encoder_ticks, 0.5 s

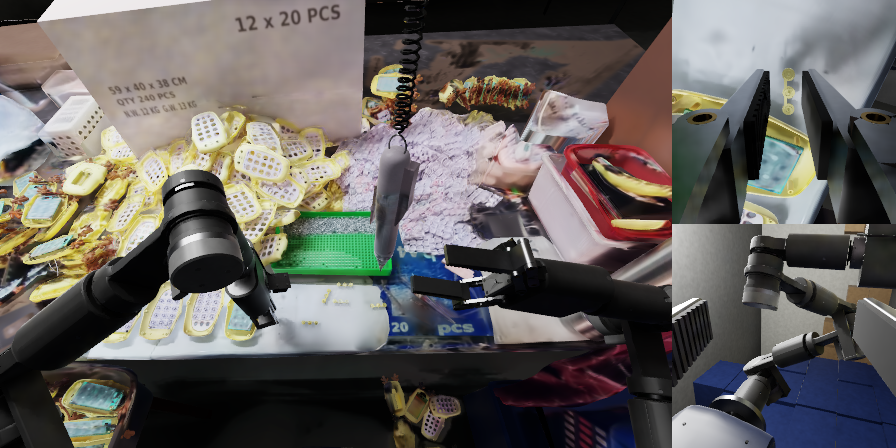R joints -83 83 100 -89 112 97 7, 421 -118 281, 1 97 25, 4 25 -97, 72. L joints -123 -99 146 -92 -26 116 5, 450 116 37, 0 -1 -100, -95 -32 0, 18. Camera 262 -34 597, 57 5 -82, 4 -100 -4
1100,2989,3182,1031,3322,3153,2128,72,647,925,3715,996,1755,3367,2110,18

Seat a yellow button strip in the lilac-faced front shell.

1101,2989,3179,1032,3319,3153,2129,75,656,928,3720,1009,1759,3352,2118,18
